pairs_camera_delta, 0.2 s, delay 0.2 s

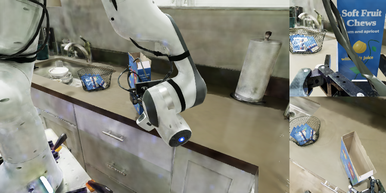R -8 -35 765, -31 -43 85, 95 -15 27, 79. Camera 431, 2 -89 -45

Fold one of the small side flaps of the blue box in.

position x=+28 y=-32 z=-70 rotation rx=-11.9 ry=+2.4 rz=-1.7 grip=+9
